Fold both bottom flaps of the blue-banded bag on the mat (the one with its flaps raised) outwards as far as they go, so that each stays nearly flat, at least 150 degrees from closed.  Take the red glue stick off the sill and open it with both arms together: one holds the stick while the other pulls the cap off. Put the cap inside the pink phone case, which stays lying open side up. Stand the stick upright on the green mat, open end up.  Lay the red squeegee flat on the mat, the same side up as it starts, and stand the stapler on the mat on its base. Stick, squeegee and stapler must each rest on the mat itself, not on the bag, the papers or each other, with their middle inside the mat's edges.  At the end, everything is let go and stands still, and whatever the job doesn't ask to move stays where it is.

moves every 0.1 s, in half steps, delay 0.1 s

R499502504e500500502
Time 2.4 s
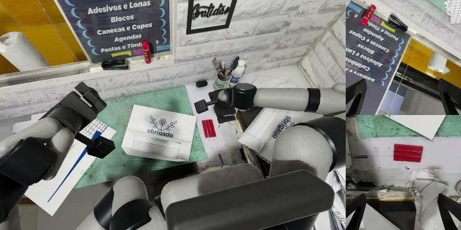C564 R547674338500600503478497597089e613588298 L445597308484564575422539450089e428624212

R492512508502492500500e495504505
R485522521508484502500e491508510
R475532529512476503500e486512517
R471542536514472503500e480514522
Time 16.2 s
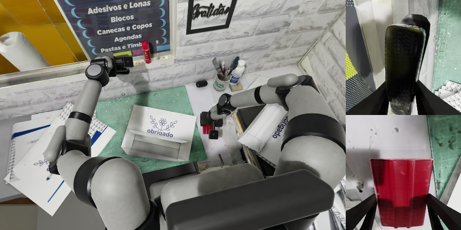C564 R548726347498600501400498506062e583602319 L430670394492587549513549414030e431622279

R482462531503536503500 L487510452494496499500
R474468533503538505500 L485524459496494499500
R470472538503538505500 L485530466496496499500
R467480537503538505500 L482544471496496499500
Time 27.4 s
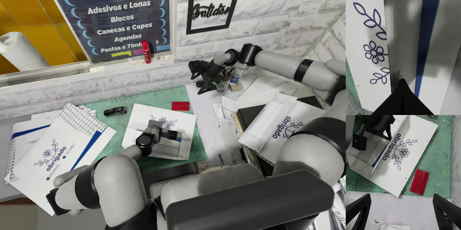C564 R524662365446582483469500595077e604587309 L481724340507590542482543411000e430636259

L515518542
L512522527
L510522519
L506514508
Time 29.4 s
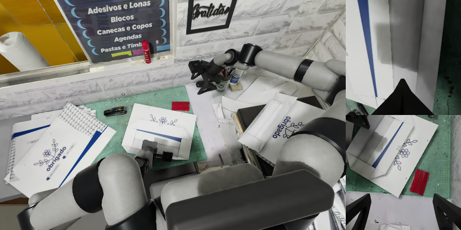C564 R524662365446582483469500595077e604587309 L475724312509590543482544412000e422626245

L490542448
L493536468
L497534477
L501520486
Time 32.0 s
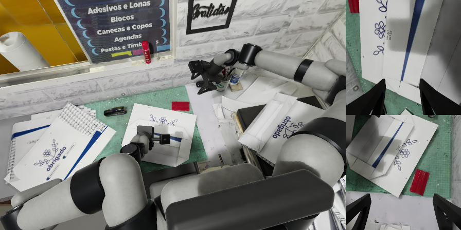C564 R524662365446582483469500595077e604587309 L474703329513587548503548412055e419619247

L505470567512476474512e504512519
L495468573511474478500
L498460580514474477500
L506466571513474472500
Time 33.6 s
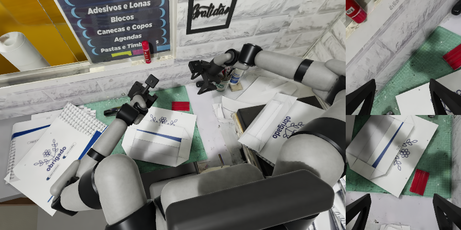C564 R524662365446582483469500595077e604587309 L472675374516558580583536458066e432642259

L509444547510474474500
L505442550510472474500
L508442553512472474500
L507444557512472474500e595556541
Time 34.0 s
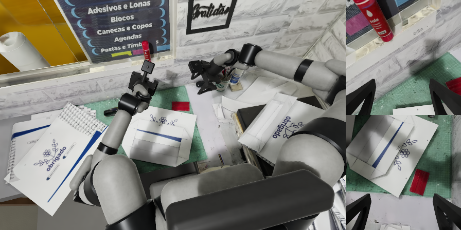C564 R524662365446582483469500595077e604587309 L472665382510551585593524474066e440649264

L504458554510474476500e600552538
L506472546509478478500
L504482536506484485500
L493484531504486491500
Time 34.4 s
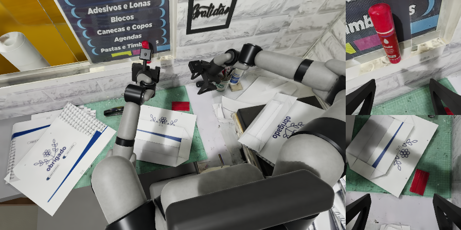C564 R524662365446582483469500595077e604587309 L474659392504546589599508491066e457657272

L493484529506488493500e557514520
L492486525506490493500e560516516
L502488519504492491500
L501494515503494495500
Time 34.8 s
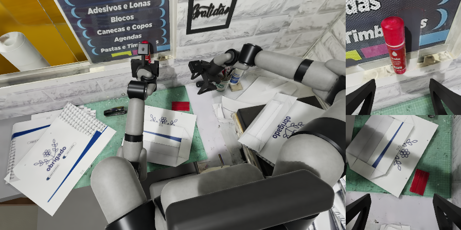C564 R524662365446582483469500595077e604587309 L473657396501543590600504497066e465659275

L494494517503492497500
L490492516503490497500e540504514
L492488519505492495500e544504512
L500492510503496495500
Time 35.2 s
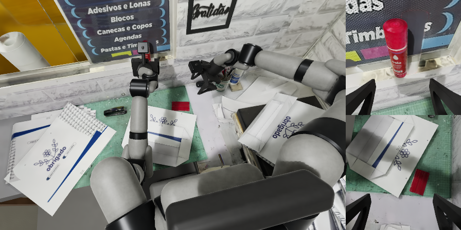C564 R524662365446582483469500595077e604587309 L472657399498542591600501501066e470659277

L499494504
L495496503
L495496503
L495496503
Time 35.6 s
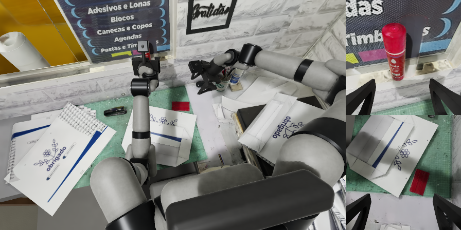C564 R524662365446582483469500595077e604587309 L473657400499542591600499502066e472659278

L495496503
L496498501
L496498501
L498498501
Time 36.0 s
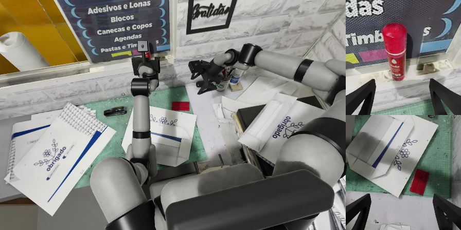C564 R524662365446582483469500595077e604587309 L472657400498542591600500502066e473659278

hold
hold
L493508519
L485518538
L487512528
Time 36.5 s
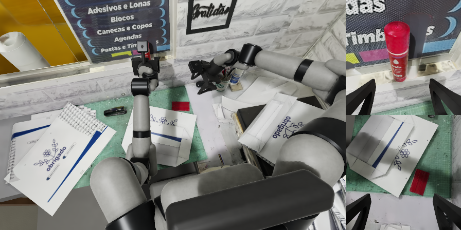C564 R524662365446582483469500595077e604587309 L471659402497543590600500503066e473659279

L497500528
L500502533
L497510532e515488522
L498502518e516494512
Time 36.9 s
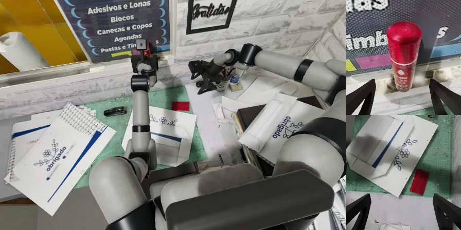C564 R524662365446582483469500595077e604587309 L469662408497543590600500503066e473656282

L505498515
L504500517
L500504516
L501500515
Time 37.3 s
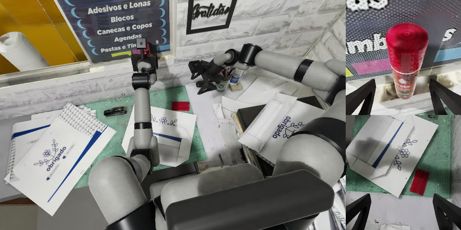C564 R524662365446582483469500595077e604587309 L469664411497543590600500503066e475655285

L501498515
L501500515
L501500515
L502498511
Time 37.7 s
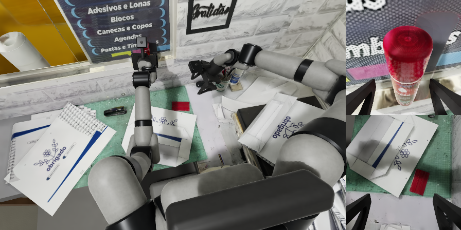C564 R524662365446582483469500595077e604587309 L469665413497543590600500503066e475653286

L501494504
L501494502
L501494502
L501494502
L501494502
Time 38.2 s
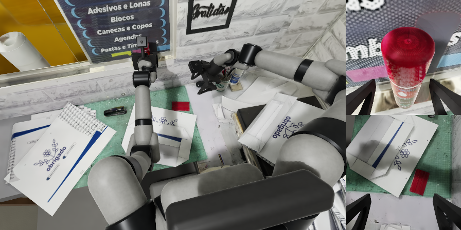C564 R524662365446582483469500595077e604587309 L469665414497543590600500503066e475653287

hold
hold
hold
R500502500500498502472 L500500500500500502460
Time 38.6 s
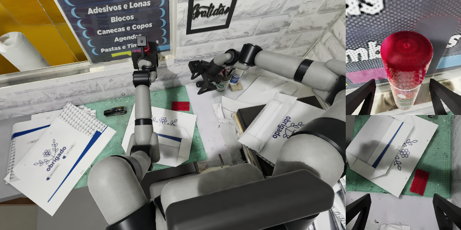C564 R524662365446582483469500595077e604587309 L469665414497542590600500503066e475653287

R500500502500498502472 L500500500500500502460
R502502500500500500484 L500500500500500500462
L500502500500500500482
L500502498500500500486
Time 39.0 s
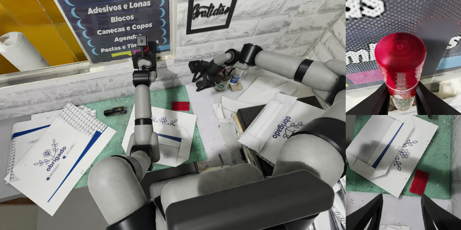C564 R524662365445582482469499595047e604587309 L469664415497542591600500503029e475653287

L500502498500500500486
L500502498500500500486
R486492505497496503500 L503490488500502500490
R475486509496494509500 L505478479500504500490
R467480509495492513500 L512482458500516500490
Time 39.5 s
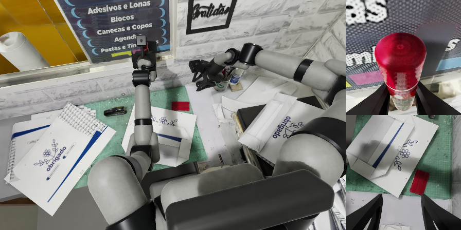C564 R523661366444581481468500595048e603588310 L469660413497541591600501503029e473654285

R464482504493490513500 L520498441498528500490
R466482506493490511500 L518516432496532501490
R464480506495490511500 L518518434498532501490
R462480503495490511500 L528518435498534500490
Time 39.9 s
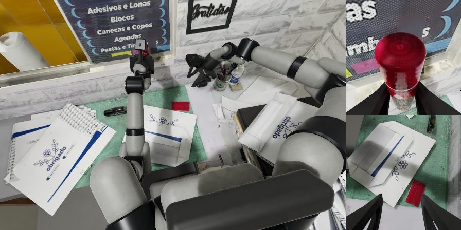C564 R518658368440576476463500593048e600590312 L472659403513541590599501485029e467657278

R464482506493490511500 L532520434498536500490
R466482506493490513500 L536526433498536501490
R464482506495490513500 L540528433498538501490
R466482504493490511500 L542526436498538500490
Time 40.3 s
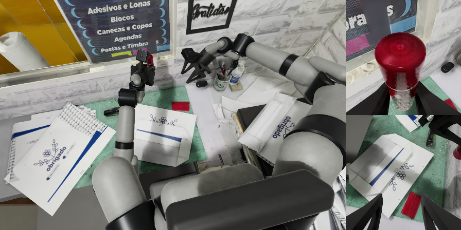C564 R511654370436570470457500591048e596593316 L478663391535542584592502461029e457660267

R464480504493490511500 L539524437498536500490
R475486500496494507500 L526516461500520500490
R478490499496494507500 L525514465500518500490
R479490501496492507500 L530512462499522498490
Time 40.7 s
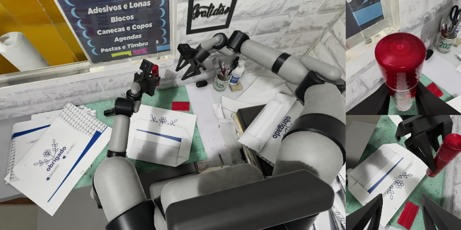C564 R506651371433565464453500588048e592596318 L484666381551543575582502443029e450659259

R476486505496494509500 L530514460498524500490
R484490500499496506500 L519512474498514500490
R488494499499496504500 L516508477500512498490
R488494499497496503500 L518504477500512498490
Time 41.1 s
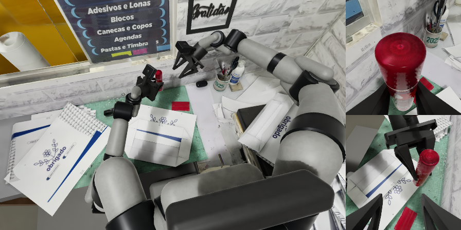C564 R504649372432562462451500587048e590598320 L488668376559543568575502434029e447658256

R485492501497496503500 L516506477498512500490
R488492499499496504500 L515504481499510498490
R490494500 L516504483500510498490
R492494500499496504500 L514504483500508498490
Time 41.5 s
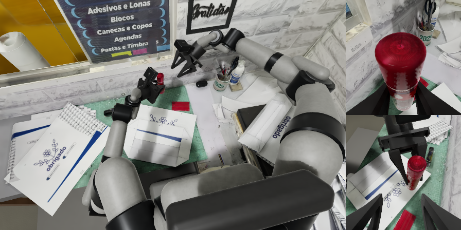C564 R502649373431561460450499586048e589599320 L489669373563543565571502430029e445658255

R492494498 L514504485499508498490
R492496498 L514504485499508498490
R492496498498496501500 L514502485500508500490
R492496498 L511502488
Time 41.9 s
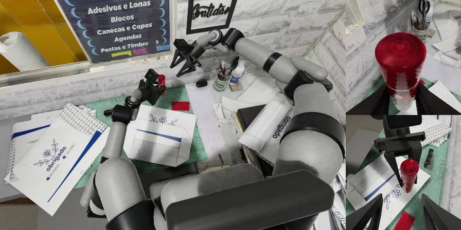C564 R501648373431559459448500586048e588599321 L491670371566543562568502427029e445657254

R494496499 L508502492
R497498497 L507500496
L505502495
L505502495
L505502495
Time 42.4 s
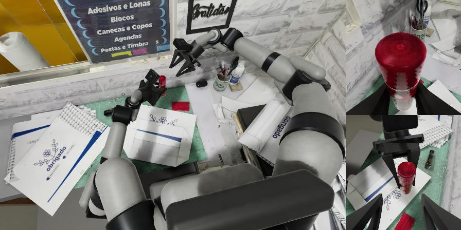C564 R501648373431559458448500585048e587600321 L491670370566543561567502426029e444657254

L505502495
L505500497
L502498499
hold
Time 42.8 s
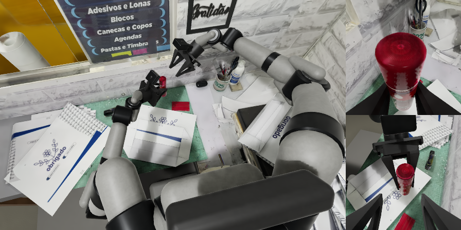C564 R501648373431559458448500585048e587600321 L492671370566543561567502426029e444657253

hold
R483510492
R465520484502502500500
R470516487
R473522483
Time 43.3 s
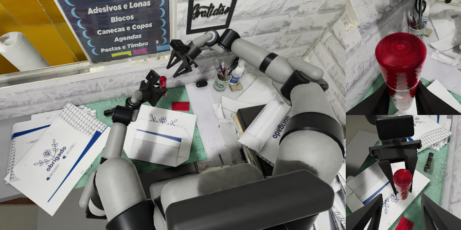C564 R497648371430558458447499585048e586600322 L492670370567543561567502426029e444657253

R476522488
R475526486
R480516489
R485514492
